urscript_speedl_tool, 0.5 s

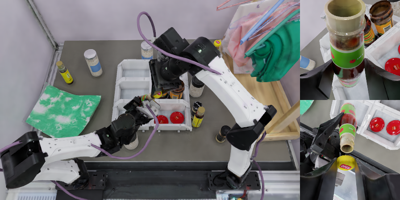R 11 653 409, -43 87 25, 88 34 33, 31. L -43 775 433, 43 14 89, 76 49 -44, 51. Camera 969, -2 87 49, 100 2 0

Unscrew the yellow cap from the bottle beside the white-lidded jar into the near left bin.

speedl(in_tool([0.001, -0.001, 0.001, 0.01, 0.01, 0.00]), a=5) # right
rq_move(255) # right
speedl(in_tool([-0.002, 0.001, 0.000, -0.01, -0.01, 0.01]), a=5) # left
rq_move(224) # left
